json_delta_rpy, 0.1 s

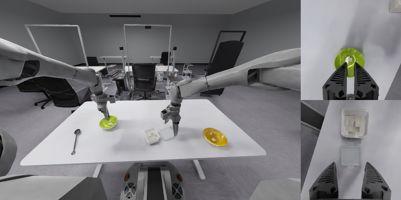R 325 -130 58, 0 0 -100, 91 41 0, 119. L 402 391 92, 0 0 -100, -93 -36 0, 28. Base. Camera -114 27 615, 84 1 -55, 1 -100 0

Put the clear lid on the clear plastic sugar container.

{"right": {"position": {"x": -0.5, "y": 3.7, "z": -5.7}, "rotation": {"roll": 0.0, "pitch": -0.3, "yaw": 0.1}, "grip": 1.00}, "left": {"grip": 0.24}}
